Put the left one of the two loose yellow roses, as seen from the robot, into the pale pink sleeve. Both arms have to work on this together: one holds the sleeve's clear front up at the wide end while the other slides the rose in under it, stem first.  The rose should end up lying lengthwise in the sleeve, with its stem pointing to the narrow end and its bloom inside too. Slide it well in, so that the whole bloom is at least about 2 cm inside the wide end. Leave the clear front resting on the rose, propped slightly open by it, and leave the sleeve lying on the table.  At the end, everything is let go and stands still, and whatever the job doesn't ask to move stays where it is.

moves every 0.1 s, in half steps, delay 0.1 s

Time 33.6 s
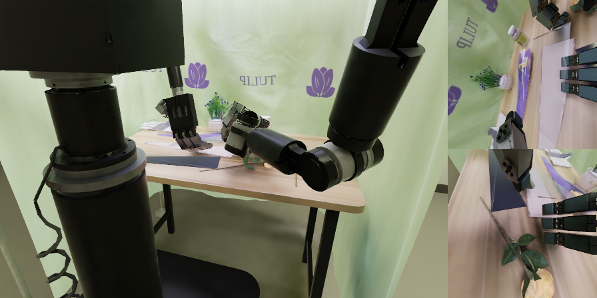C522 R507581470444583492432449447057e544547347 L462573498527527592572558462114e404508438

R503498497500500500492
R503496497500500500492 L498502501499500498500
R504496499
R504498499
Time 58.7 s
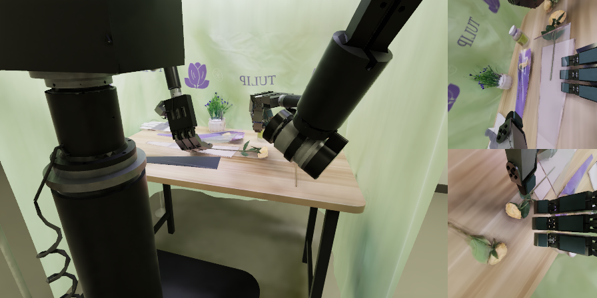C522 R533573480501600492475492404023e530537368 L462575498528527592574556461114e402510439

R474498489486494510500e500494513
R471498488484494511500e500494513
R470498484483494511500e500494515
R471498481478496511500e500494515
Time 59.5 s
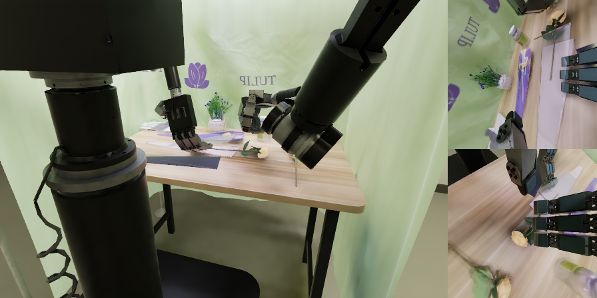C522 R519572472483590460486458411023e531534375 L462575498528527592574556461114e402510439

R477492478468504512500e499490519
R481492477468506512500e499488519
R482490476466508512500e500488521
R485488479464510511500e501486523
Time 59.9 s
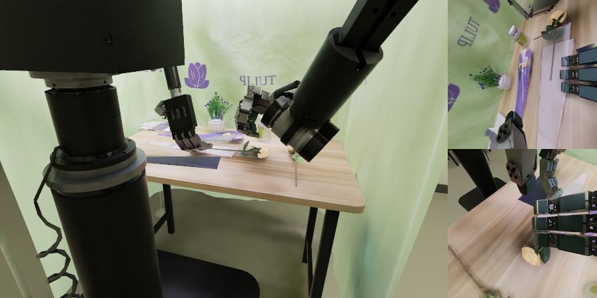C522 R515570467471574440487435425023e531532379 L462575498528527592574556461114e402510439

R488486481464512511500e502486522
R491484484464516511500e502486522
R494484487461520509500e501486523
R496484493461522508500e502484522
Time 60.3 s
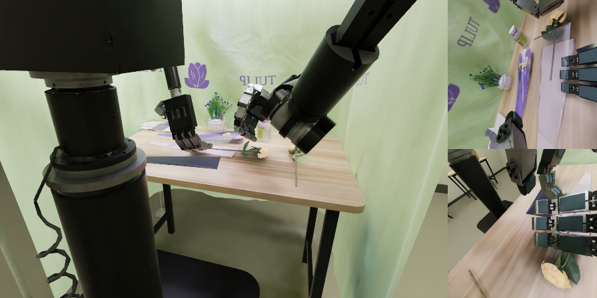C522 R512566463457550425487415450023e531529384 L462575498528527592574556461114e402510439

R499482498462526507500e502484522
R502480501462530507500e500484521
R506482505462532505500e500484521
R509482510463534503500e502484520
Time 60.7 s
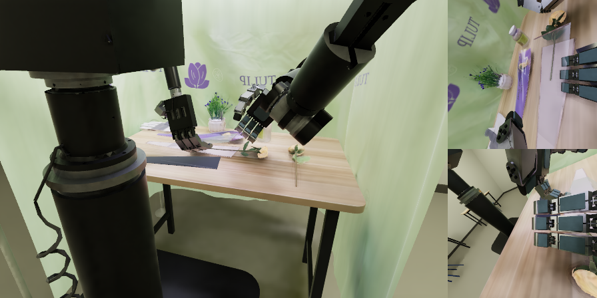C522 R512562464437525426485403481023e531526388 L462575498528527592574556461114e402510439

R514484512467536501500e502484520
R518488518467538501500e501484518
R521488521469540501500e502482520
R526488524471542500500e501482518
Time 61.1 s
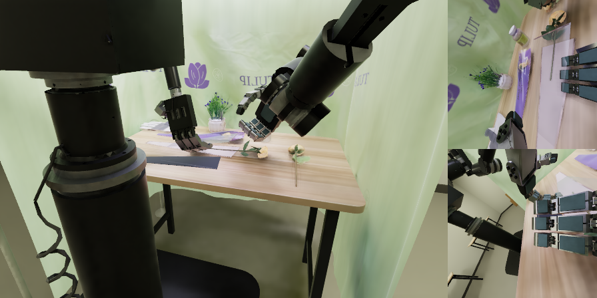C522 R515558468417506445486402511023e532522392 L462575498528527592574556461114e402510439

R528490525473544500500e501484516
R533492526474544497500e501484516
R537494525476544497500e501484516
R540494523480544496500e500484515
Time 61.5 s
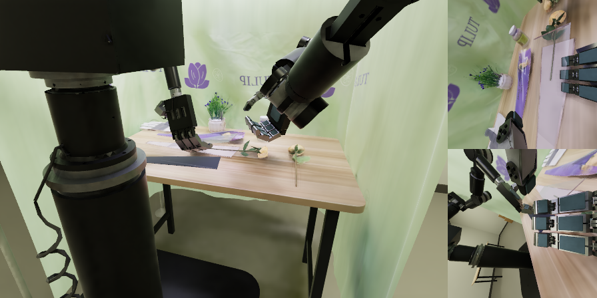C522 R522556474403499477493406534023e532518396 L462575498528527592574556461114e402510439

R544494520482542495500e502486514
R546494520484540494500e502484514
R546496520484540494500e502484514
R544496516486540494500e502486512
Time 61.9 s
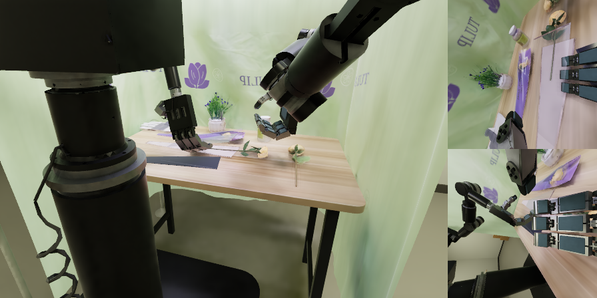C522 R532555479400501510503412547023e532515399 L462575498528527592574556461114e402510439

R546494514489536493500e501488510
R545496510489532493500e501488510
R542494508492530494500e501488510
R537494506493528496500e500492506
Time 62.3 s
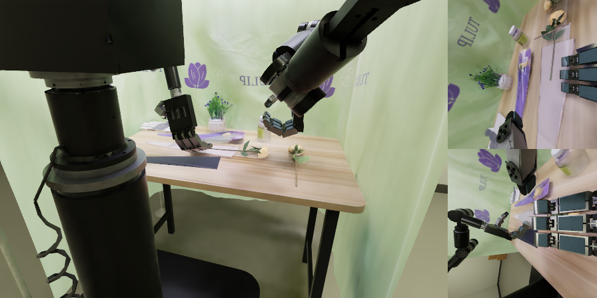C522 R542554481407508535512415552023e532513401 L462575498528527592574556461114e402510439

R532496503494524495500e502492506
R528496502496518495500e499494504
R521498502497514497500e501494504
R515498502498512499500e501496504
